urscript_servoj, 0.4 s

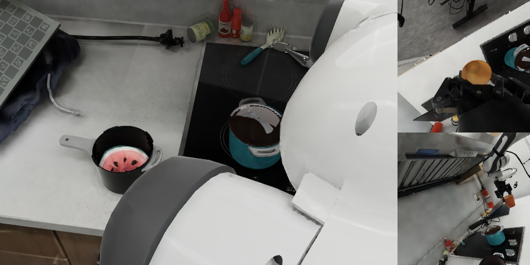R joints -17 20 -11 -91 3 110 0, 590 -289 183, -2 -2 -100, 45 89 -2, 78. Camera 77 -34 758, 64 10 -76, 14 -99 -1
servoj([-0.2906, 0.3424, -0.1838, -1.5861, 0.0441, 1.9186, 0.0032])
rq_move(30)

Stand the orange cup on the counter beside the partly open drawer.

servoj([-0.3321, 0.3774, -0.1889, -1.7273, 0.0886, 2.0992, -0.0438])
rq_move(147)
